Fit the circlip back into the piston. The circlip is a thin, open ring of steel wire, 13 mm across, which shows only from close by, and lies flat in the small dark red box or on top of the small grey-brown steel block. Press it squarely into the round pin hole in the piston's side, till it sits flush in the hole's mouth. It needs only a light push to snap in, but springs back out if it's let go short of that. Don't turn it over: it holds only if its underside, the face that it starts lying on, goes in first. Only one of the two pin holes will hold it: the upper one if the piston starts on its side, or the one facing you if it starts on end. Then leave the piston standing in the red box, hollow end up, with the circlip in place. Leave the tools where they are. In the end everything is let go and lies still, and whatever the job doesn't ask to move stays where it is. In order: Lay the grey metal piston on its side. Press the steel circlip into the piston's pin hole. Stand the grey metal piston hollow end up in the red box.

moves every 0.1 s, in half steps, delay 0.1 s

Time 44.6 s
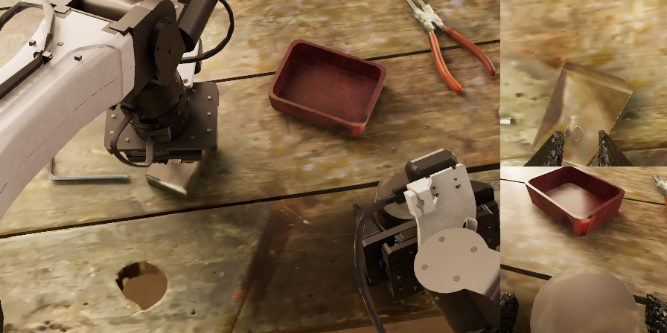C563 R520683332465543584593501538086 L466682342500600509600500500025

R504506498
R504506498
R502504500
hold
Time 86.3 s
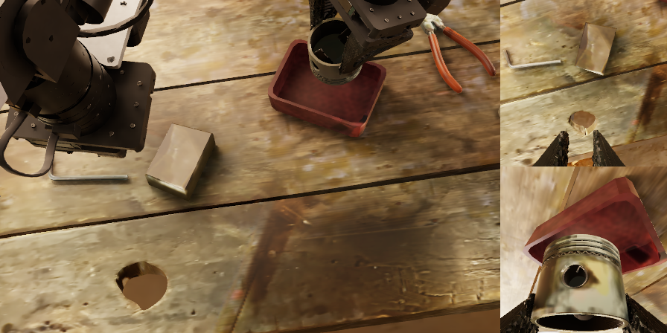C563 R505672366461591488549509413055 L459648330503598522599500486019

R476500494489500515490
R482500494491500511490
R489496493493500507490
R492494495495500506490
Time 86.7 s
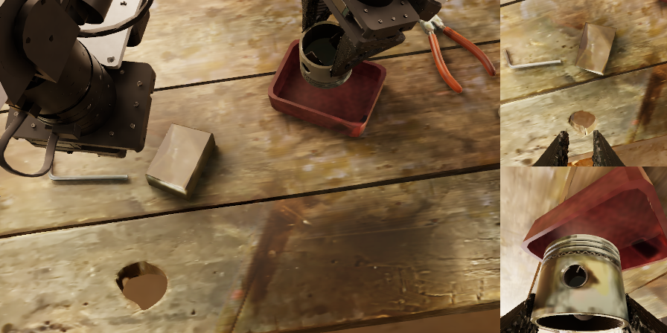C563 R503673366457589484548508413055 L459648330503598521599500486019

R496496498
hold
hold
hold
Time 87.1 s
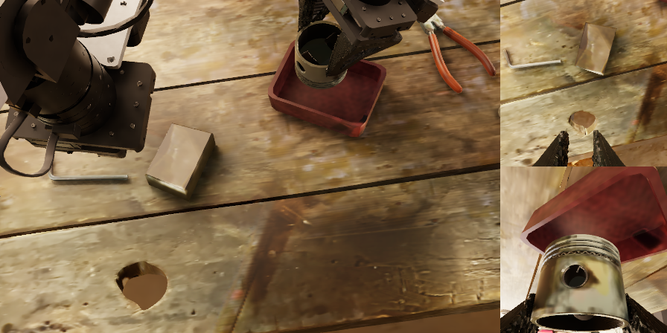C563 R502672366455588484548508412055 L459648330503598521599500486019

hold
R502508496498500498490
R505514494494500497490
R505516492492500497490
R505520492492500495490
R503518494494500497490
R500512496496500498490
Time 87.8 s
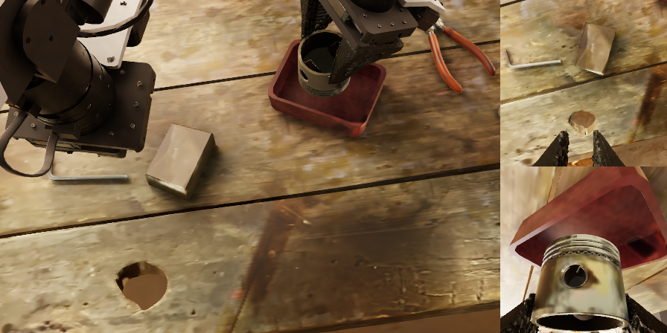C563 R503676364457588480548503412055 L459648330503598521599500486019

R500510498
R500514496496500498490
R500516496
R500518496494500497490
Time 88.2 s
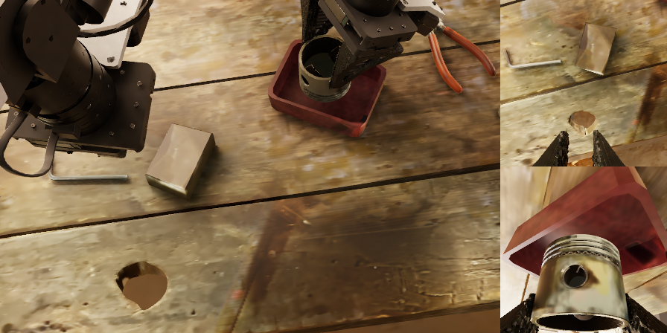C563 R503677364457588479548502412055 L459648330503598521599500486019

R500520496
R500520496494500497490
R500518496
R500516496496500498490
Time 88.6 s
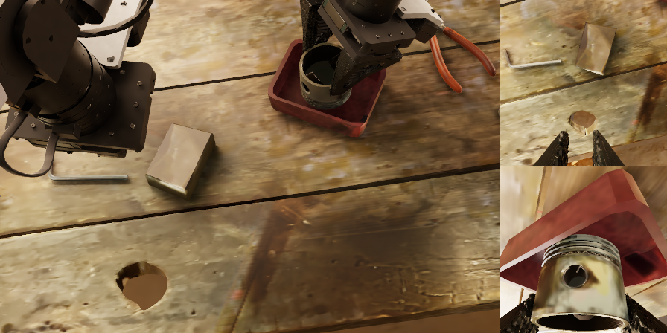C563 R503681364458588477548499412055 L459648330503598521599500486019

R500514496
R500518496496500498490
R503520494494500497490
R503522494494500497490
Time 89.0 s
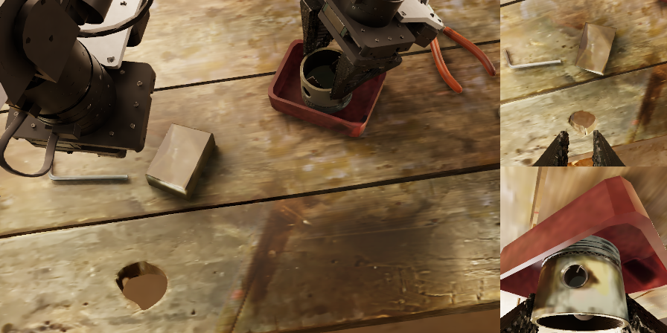C563 R503682364459588476548498412055 L459648330503598521599500486019

R503524494494500495490
R503530492494498495490
R503534492493498493490
R503540490493498493490
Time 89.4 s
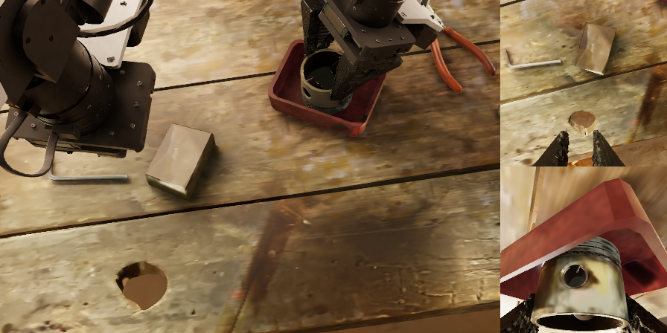C563 R503682364458587475547498412055 L459648330503598521599500486019

R500500500500500500490
hold
hold
hold
R500502500500500500524
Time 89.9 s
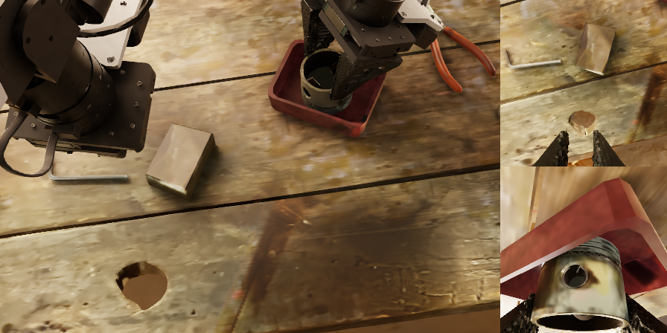C563 R503682364458587475547497412055 L459648330503598521599500486019

R500502500500500500524
R500502500500500500521
hold
R504504500
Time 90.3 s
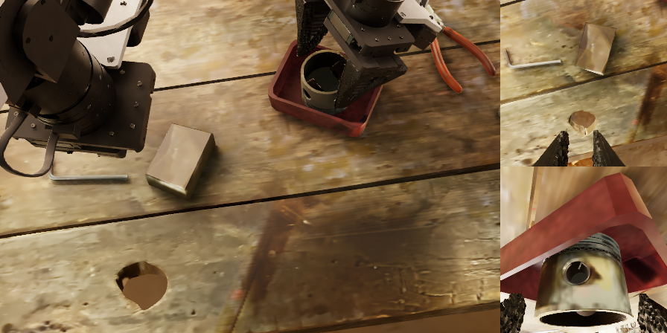C563 R503682363457587474547497412077 L459648330503598521599500486019

R502504500
R502504500
R502502502
R506484505504500500500
R508464505508500503500
R511438507512500505500
R513414509515500507500
R511396513517498510500
R511392509517498510500
R508416503513496507500
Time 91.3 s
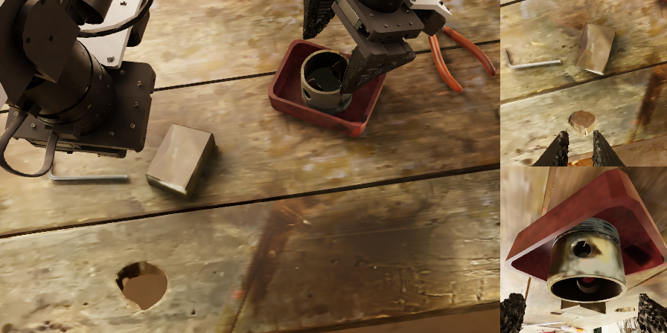C563 R504674366454587480545503411077 L459648330503598521599500486019

R507440493508496505500
R503454490506496505500
R503460492504496504500
R503462492504496504500
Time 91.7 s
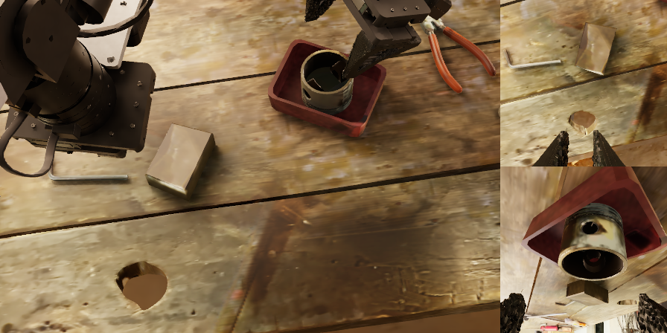C563 R505671366454587481545505411077 L459648330503598521599500486019

R503462492504496504500
R501462494506496505500
R498470498506496505500
R498482500
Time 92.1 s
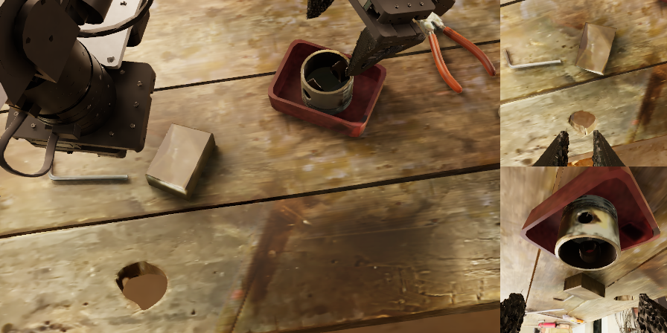C563 R505667365453586482546507412077 L459648330503598521599500486019

hold
R500506500
R500508500
R500508502
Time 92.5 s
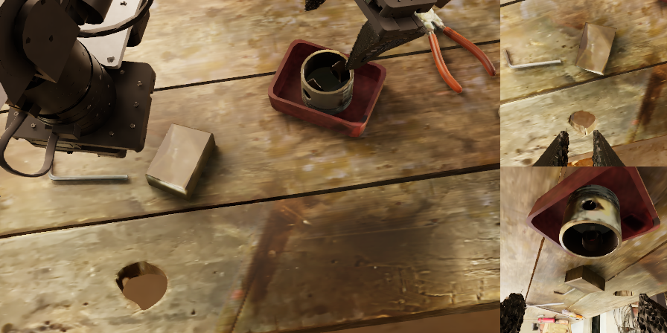C563 R505665365452586482547508412077 L459648330503598521599500486019

R500508502
R500506502
R500508502
R500506502
R500506502
R500506500
R500506500
R500506500
R500506500
R500506500
R500506500
R500506500
R500506500
R500506500
R500506500
R500506500
R500506500
R500506500
R500506500
R500506500
R500504502
hold
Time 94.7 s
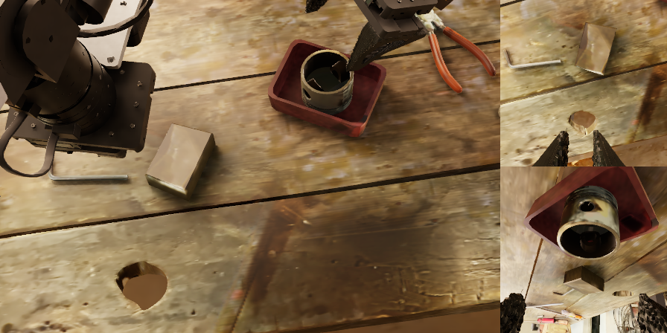C563 R505666365453586482547507412077 L459648330503598521599500486019

done
